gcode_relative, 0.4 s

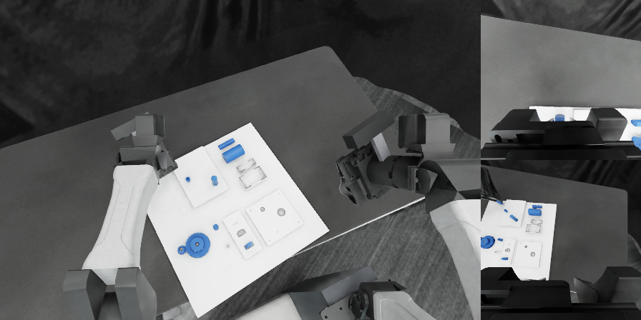R 239 -316 173, 54 11 -83, 18 -98 -1, 59. L 507 63 39, 50 7 -86, 14 -99 1, 34. Camera 147 0 762, 38 -18 -91, -43 -90 0

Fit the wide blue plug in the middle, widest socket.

T2 G91 G1 X-0.1 Y0.9 Z-0.3 A0.0 B0.0 C0.0 S32.2
